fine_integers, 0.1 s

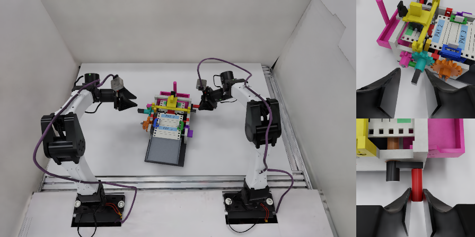R 436 -131 80, 11 81 -58, 99 -15 -1, 16. L 407 174 173, 19 -95 -24, -98 -19 -1, 37. Camera -170 -14 946, 53 -1 -85, -1 -100 0
43631,-13074,7960,-17882,-15304,-9107,1562,40741,17388,17281,15452,-12808,12156,3743

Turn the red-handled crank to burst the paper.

43781,-13081,8448,-17870,-15317,-9177,0,40763,17384,17295,15457,-12823,12145,3772
